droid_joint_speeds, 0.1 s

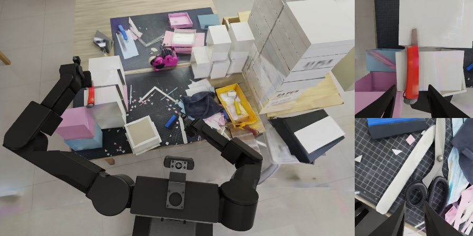R joints -41 21 67 -80 -42 -3 65, 459 -46 61, 26 21 -94, 76 -64 7, 25. L joints 106 -68 -100 87 92 35 -81, 475 481 413, 25 8 -96, 29 -96 0, 44. Camera -84 -2 1266, 45 3 -89, 10 -99 2

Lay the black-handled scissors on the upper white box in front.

[0.02, -0.01, 0.02, 0.03, 0.02, 0.00, -0.05, 0.74, 0.00, 0.00, 0.00, 0.00, 0.00, 0.00, 0.00, 0.54]
